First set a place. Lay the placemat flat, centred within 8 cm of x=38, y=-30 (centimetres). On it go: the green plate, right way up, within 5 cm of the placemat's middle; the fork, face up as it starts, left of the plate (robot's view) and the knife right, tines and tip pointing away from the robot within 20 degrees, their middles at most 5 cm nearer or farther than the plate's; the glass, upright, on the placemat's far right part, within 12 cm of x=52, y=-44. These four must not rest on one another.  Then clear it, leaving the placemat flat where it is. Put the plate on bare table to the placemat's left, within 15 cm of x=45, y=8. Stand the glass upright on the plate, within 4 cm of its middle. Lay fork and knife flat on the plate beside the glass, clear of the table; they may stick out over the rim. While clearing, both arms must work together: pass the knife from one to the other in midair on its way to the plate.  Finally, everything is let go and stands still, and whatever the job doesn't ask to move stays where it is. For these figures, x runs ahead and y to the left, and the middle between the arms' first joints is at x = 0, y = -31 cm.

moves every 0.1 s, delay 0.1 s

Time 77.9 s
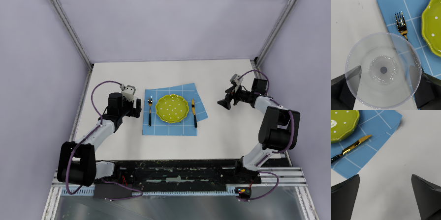C560 R571714396425539554559502581088 L452716385528556578595499467079

L533483533507490499490
L534483533508490499490
L534483532508490498490
L534484532507491498490
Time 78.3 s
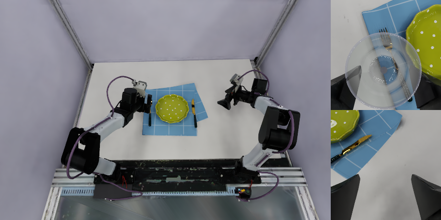C560 R571714396425539554559502581088 L466716391527557578595500468079

L534484532507491498490
L535483532507491498490
L536485530507491498490
L536486528506492498490
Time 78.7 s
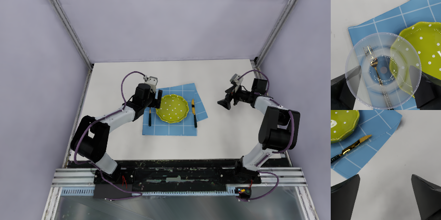C560 R571714396425539554559502581088 L479715397527555579595500468079

L535488527505492498490
L534489527505492498490
L534490526504492499490
L535491524503492499490
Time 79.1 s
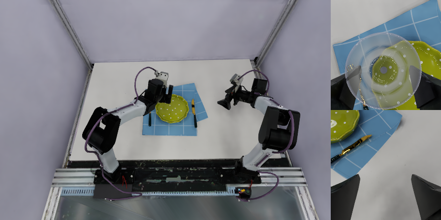C560 R571714396425539554559502581088 L493714404527553580595499468079

L535492523503492500490
L534492523502492500490
L534493522502492500490
L533494522502492500490
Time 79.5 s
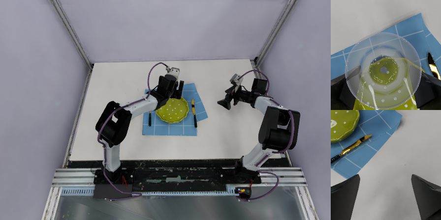C560 R571714396425539554559502581088 L507713411527553581595499469079

L533495521502492500490
L533496521502492500490
L533495521502493501490
L533496521502493501490
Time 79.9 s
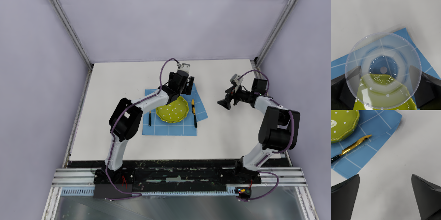C560 R571714396425539554559502581088 L520712417527552581595499469079

L532497520501493501490
L524508516501493501490
L514518511501493501490
L502519506500492502490
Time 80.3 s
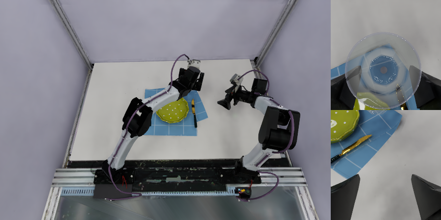C560 R571714396425539554559502581088 L532714421528552581595499469079

L496519505501492502490
L495512506503493500490
L496506507504493499490
L496504507505494498490
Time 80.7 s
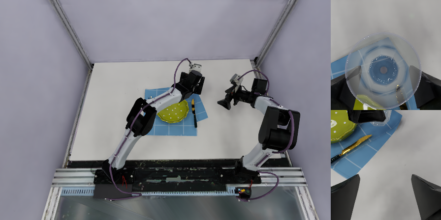C560 R571714396425539554559502581088 L532721421525555580595500470079

L495508506504494499490
L495512505504494499490
L495513505503494499490
L495511505503494499490
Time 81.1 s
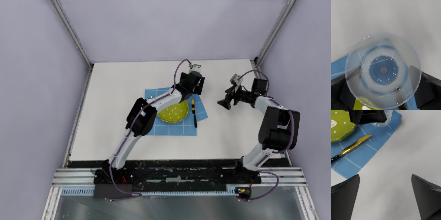C560 R571714396425539554559502581088 L532722421526554580595500470079

L495511505503494499490
L494511505503494499490
L494512505504494499490
L495510505503494499490
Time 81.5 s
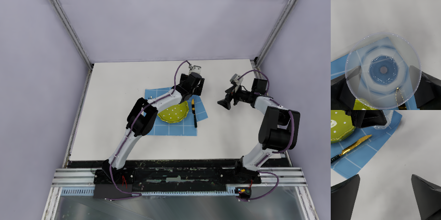C560 R571714396425539554559502581088 L532725421526554580595500470079

L495508505503494500490
L495504505503494500490
L495501506504494499490
L495499506504494499490
